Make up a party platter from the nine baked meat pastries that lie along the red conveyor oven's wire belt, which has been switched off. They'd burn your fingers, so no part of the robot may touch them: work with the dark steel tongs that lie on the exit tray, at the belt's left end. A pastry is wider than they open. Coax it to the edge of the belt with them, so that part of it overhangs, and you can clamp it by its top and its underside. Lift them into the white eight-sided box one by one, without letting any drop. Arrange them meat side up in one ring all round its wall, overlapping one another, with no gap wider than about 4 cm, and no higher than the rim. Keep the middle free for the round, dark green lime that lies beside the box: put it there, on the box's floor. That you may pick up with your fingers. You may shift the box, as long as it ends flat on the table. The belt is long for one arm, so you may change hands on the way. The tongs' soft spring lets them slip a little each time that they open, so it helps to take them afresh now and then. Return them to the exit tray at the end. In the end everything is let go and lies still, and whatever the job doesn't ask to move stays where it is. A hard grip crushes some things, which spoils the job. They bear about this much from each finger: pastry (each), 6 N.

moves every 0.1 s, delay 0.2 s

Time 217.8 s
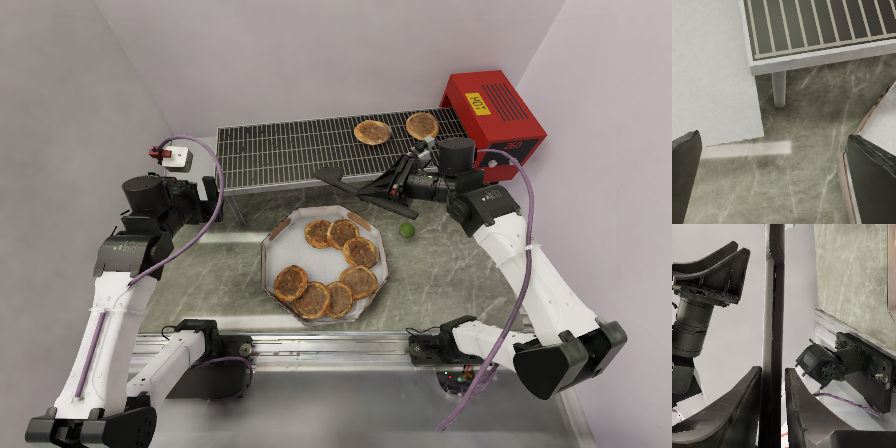C559 R515624352419538545537592488014 L426642353505543590600499495081

R516495549490523495490
R516498549491522496490
R516497550491521496490
R516497549493520497490
R517499552493520497490
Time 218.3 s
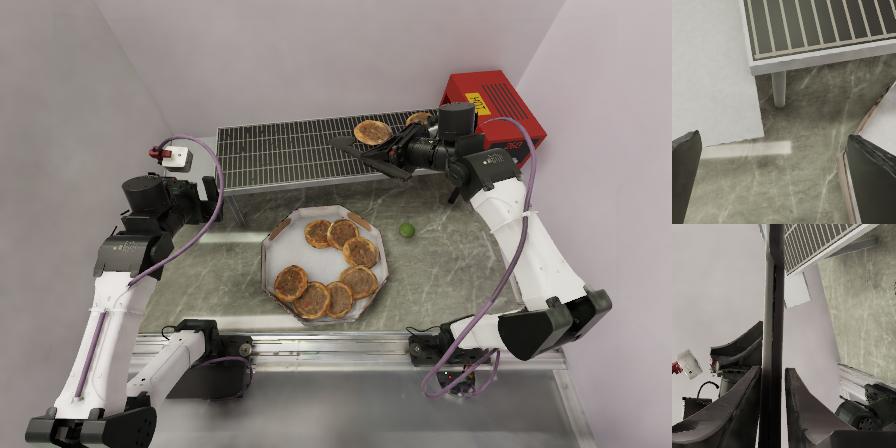C559 R518618368432544558534590472014 L426642353505543590600499495081

R518503552493519498490
R517503551493519498490
R518505553494518499490
R518507552494518499490
R519507552495517500490
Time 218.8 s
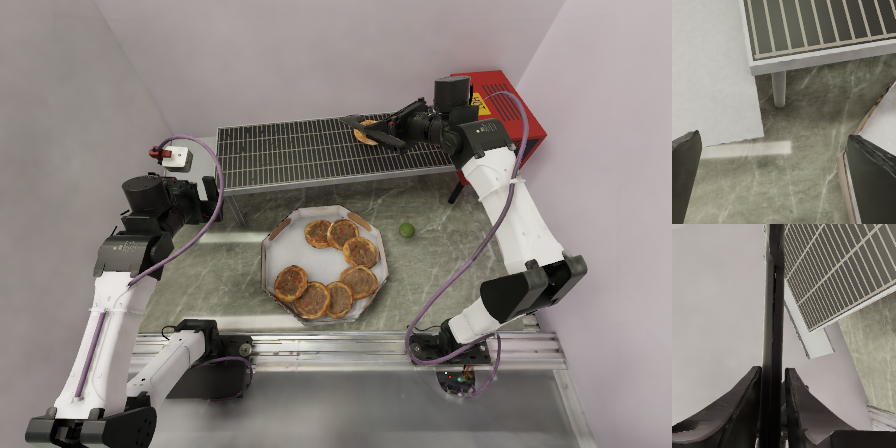C559 R521616385442548566529588462014 L426642353505543590600499495081

R520509553495517500490
R520510553495517501490
R520510553496516501490
R520511549497515502490
R519511544497513501490
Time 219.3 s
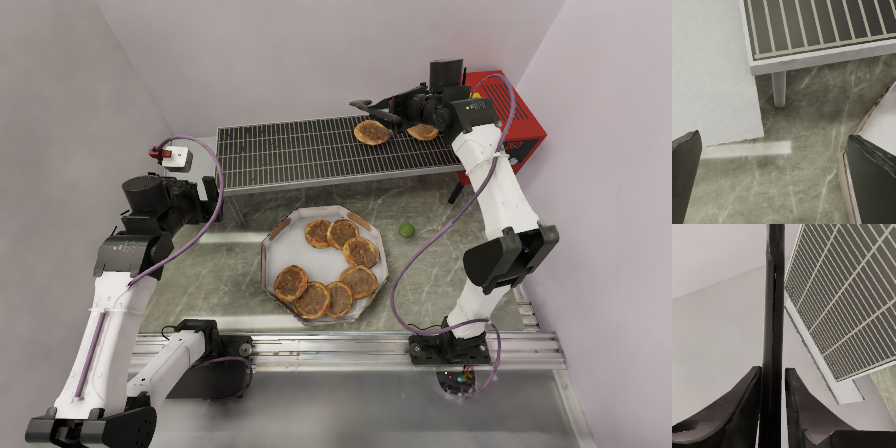C559 R524617403450548572520587455014 L426642353505543590600499495081

R518510537498512501490
R516506533499511501490
R515507527499510500490
R513504521499508500490
R513505519499508499490
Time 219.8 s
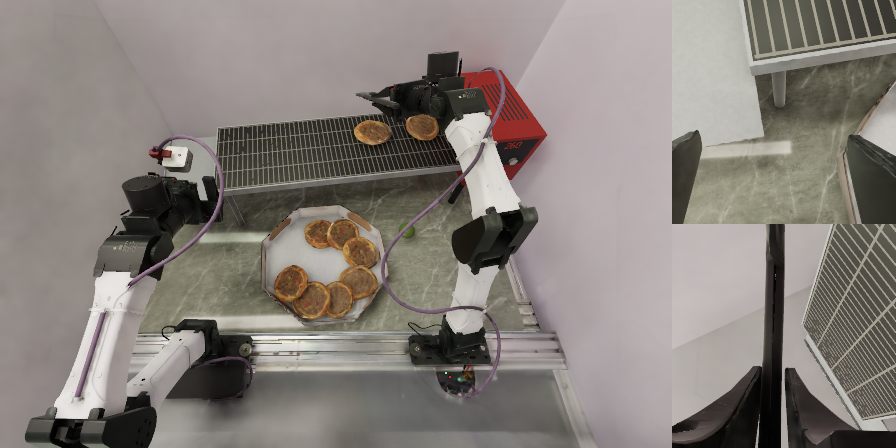C559 R527619415454548575512587452014 L426642353505543590600499495081

R513506517499507499490
R513507518499507499490
R513509518498507499490
R513509519498507499490
R512509518498507499490
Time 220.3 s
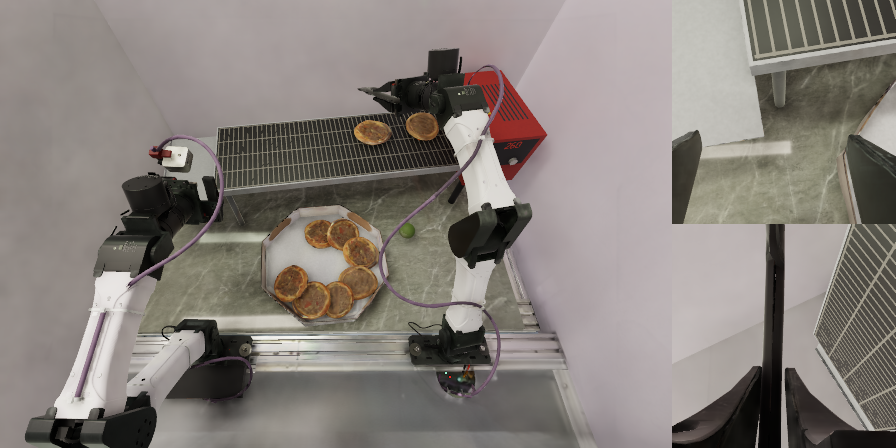C559 R528619418455547576510587452014 L426642353505543590600499495081

R511509514498507498490
R511509511498506498490
R511508509499506498490
R510507509499506498490
R510507509499506498490
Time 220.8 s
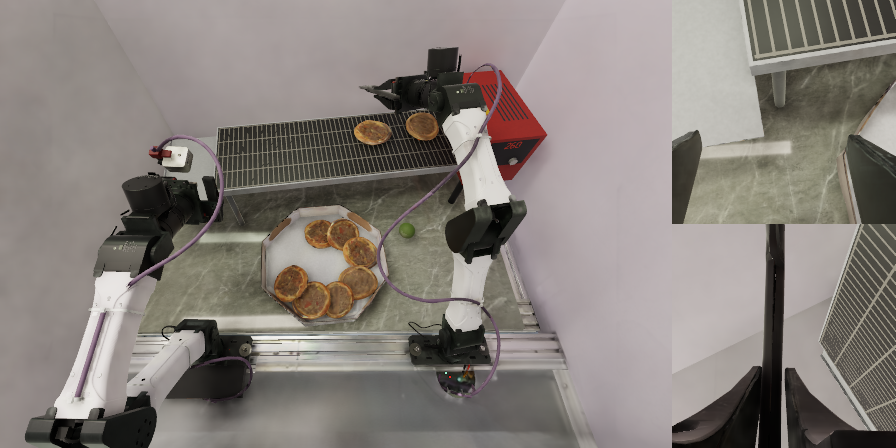C559 R528619421456547577508587451014 L426642353505543590600499495081

R510507509499506498490
R509507508499505498490
R507506507499504498490
R504505505
R501502502
R500498499
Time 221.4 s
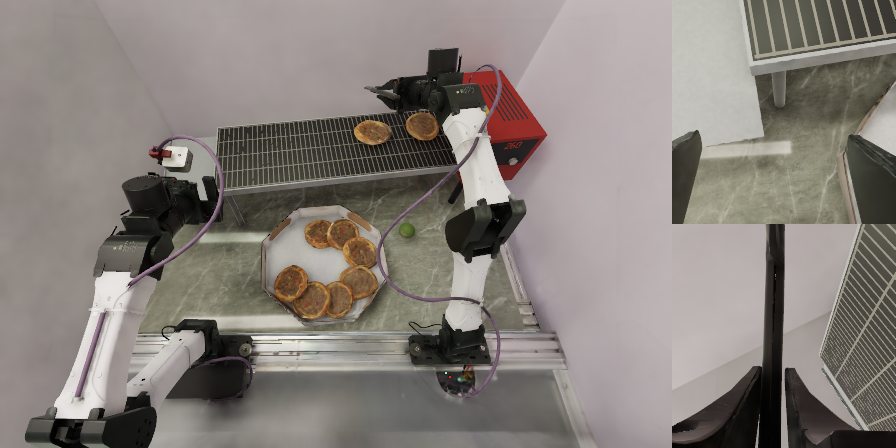C559 R531622423461548578507586450014 L426642353505543590600499495081

R499495497
R499495497
R499497498
R499499498
R499498498
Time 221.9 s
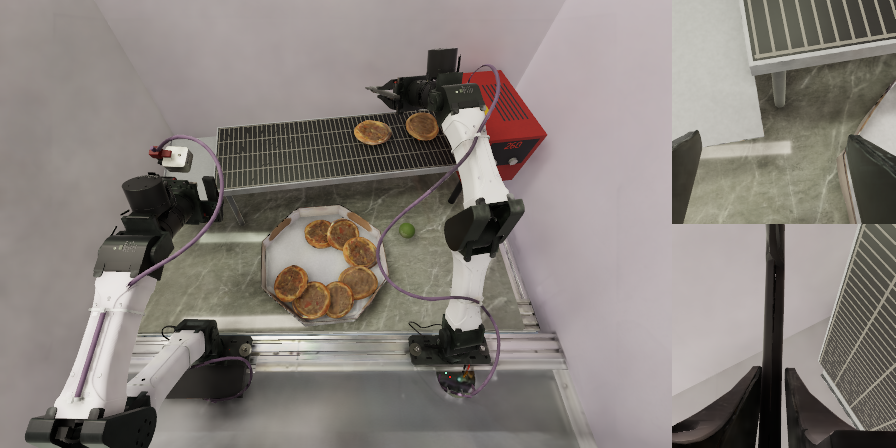C559 R531622423462549579507586450014 L426642353505543590600499495081

R499499498
R499499499
R499499499
R499499499
R499499499
R499499499
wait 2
R499509501498499500490
R499518502495500500490
R499529504492499499490
R498537505490499499490
R498546507488499498490
R498553509486500498490
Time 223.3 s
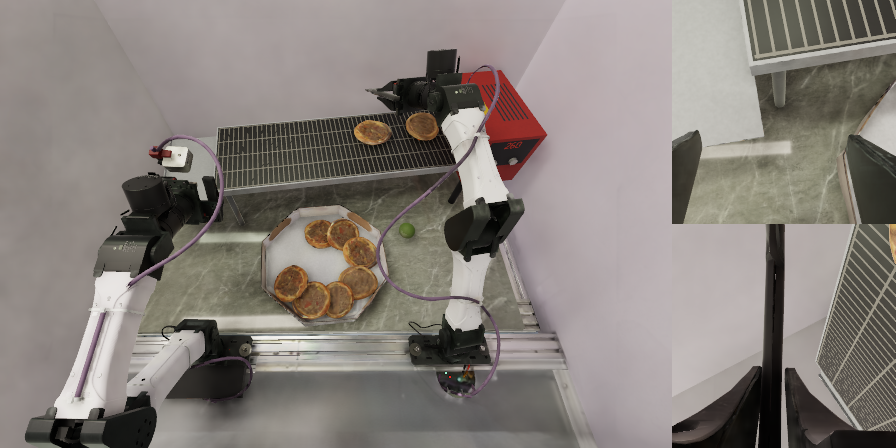C559 R531623423462550578508585448014 L426642353505543590600499495081

R498553507486500498490
R499548503487500499490
R500541500488499499490
R500537499489499499490
R500527494490499499490
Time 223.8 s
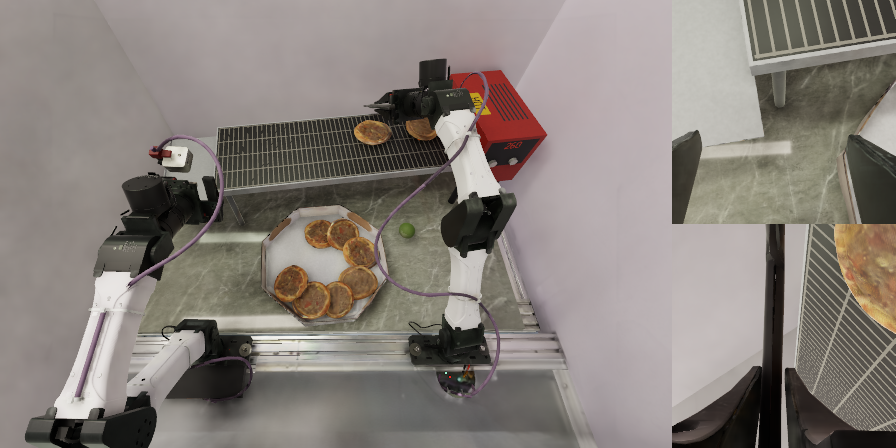C559 R531636425463559571509579439014 L426642353505543590600499495081

R501522489490500499490
R502518485489500499490
R503517480488500499490
R504515475486500498490
R504514469485500498490
R505512463483500498490
R506510458482500498490
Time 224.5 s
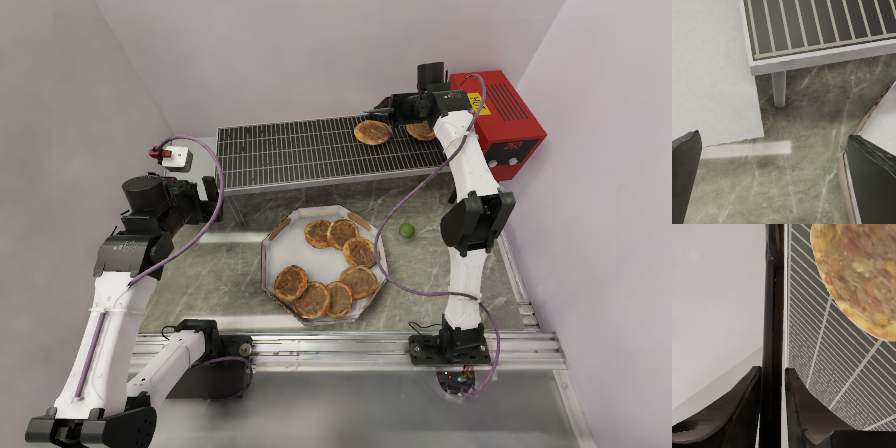C559 R531637424463561570509577437014 L426642353505543590600499495081

R506510455481499497490
R506510456482499498490
R505511456482499498490
R506512455481500498490
R506515454481500497490
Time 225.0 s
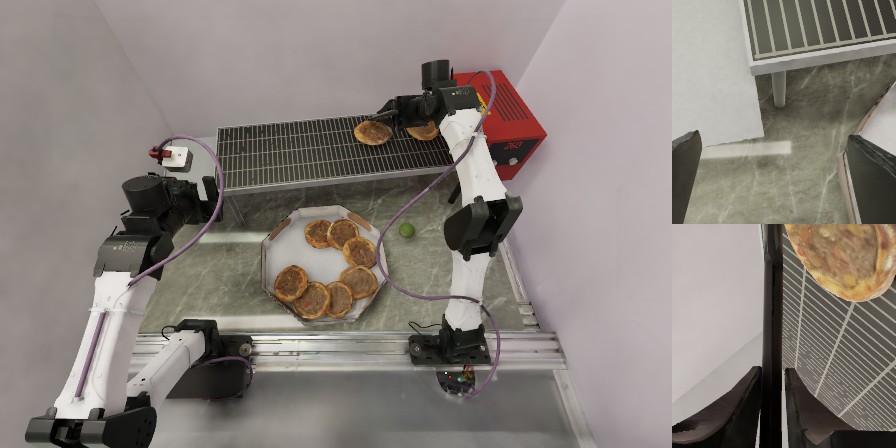C559 R533635414464568564510571430014 L426642353505543590600499495081

R506519454480499497490
R506519453481499497490
R506519451482499497490
R506520448483499497490
R506520446483499497490
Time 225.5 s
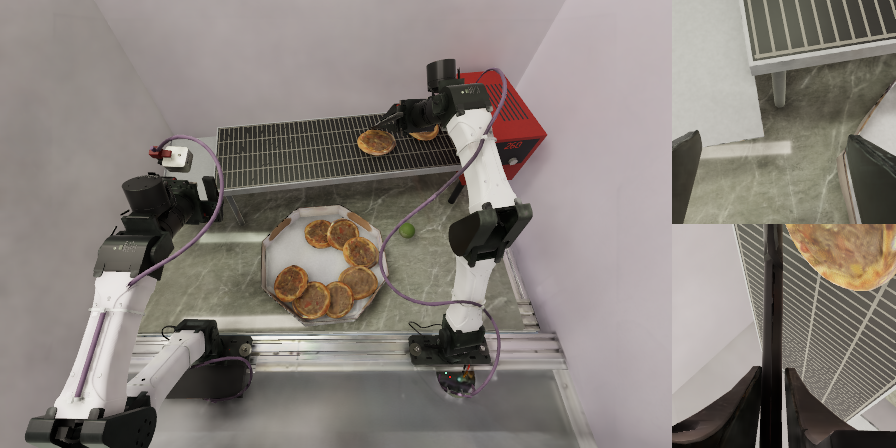C559 R534633404464573559510566425014 L426642353505543590600499495081

R506518447484499497490
R506517449485499498490
R506515454488499498490
R505512458490499498490
R503511465491499498490
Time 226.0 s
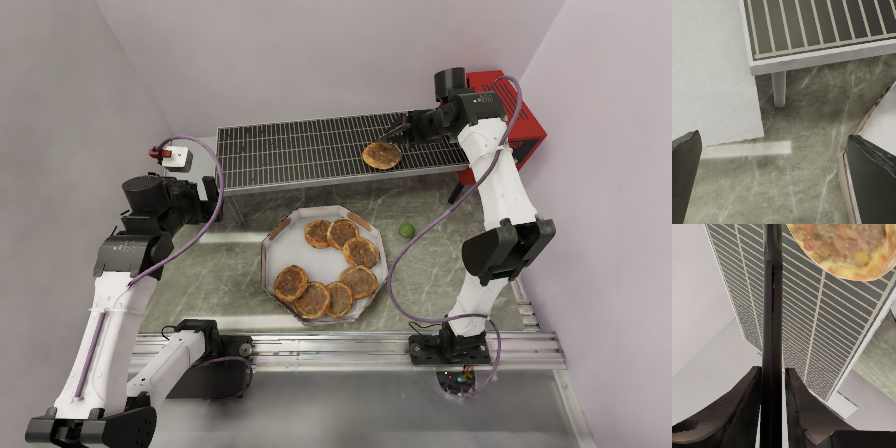C559 R536632393465575556511563423014 L426642353505543590600499495081

R502510472492499499490
R502510478493500499490
R501510480493500499490
R501510483493499499490
R500511486493499499490
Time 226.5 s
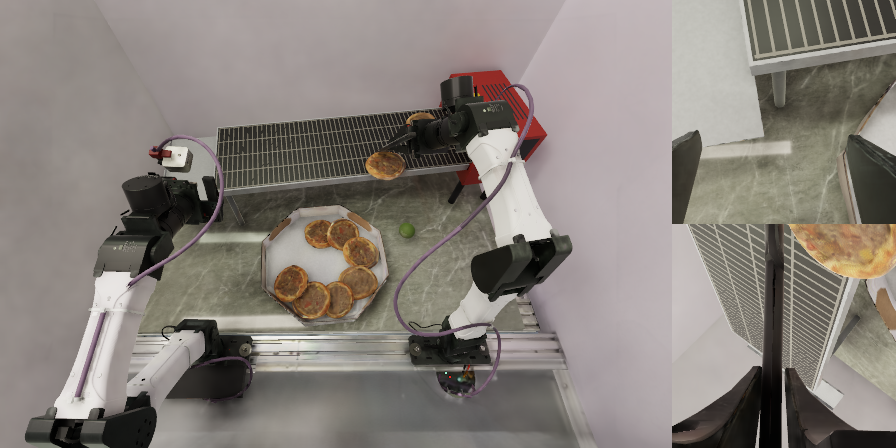C559 R538631386465576555511561422014 L426642353505543590600499495081

R500505488495499499490
R500500489497499499490
R499492494500499500490
R499484499504500500490
R498471500509500501490
R498462501513500502490
R500453489518498504490
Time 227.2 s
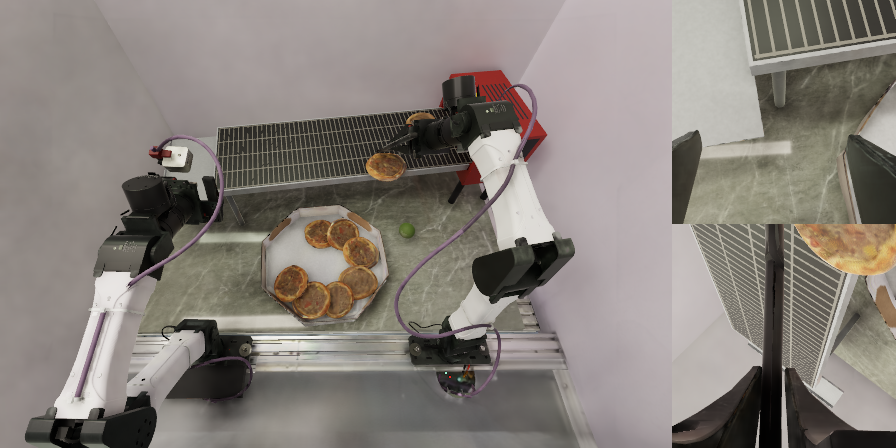C559 R538629385465575556511563423014 L426642353505543590600499495081

R502442478522496506490
R505441463524493510490
R506446453524490513490
R505464453522487513490
R500476457522483512490
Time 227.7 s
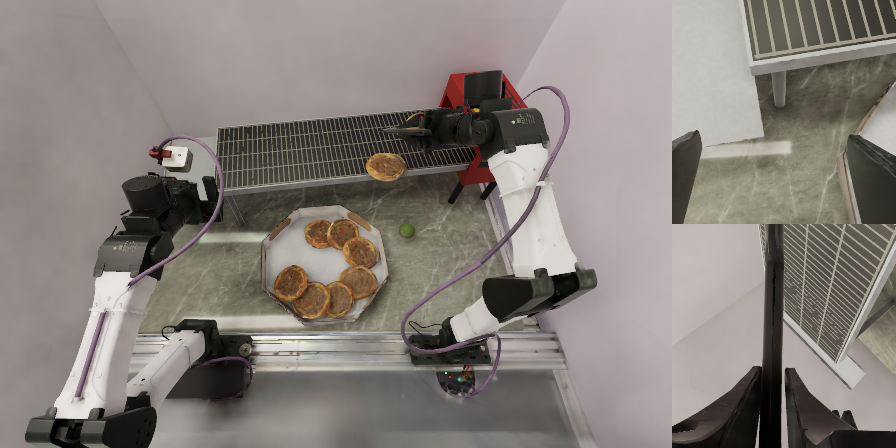C559 R540611376458557570506579439014 L426642353505543590600499495081

R494486475517485508490
R492497479517483507490
R492505479519481507490
R494522477519480506505
R494525475521479505500
